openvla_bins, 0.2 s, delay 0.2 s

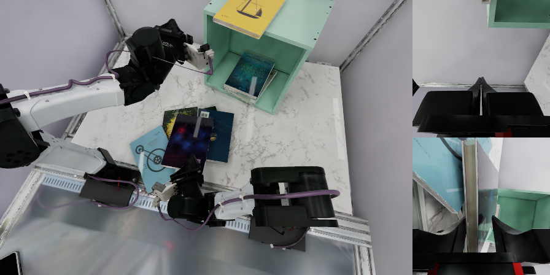R -54 85 675, -37 -66 65, 0 -70 -71, 44. L -90 -327 546, 38 -84 38, 1 42 91, 0. Camera 717, 0 -42 -91

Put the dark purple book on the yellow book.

128 128 128 129 128 128 0 128 128 128 128 128 128 0
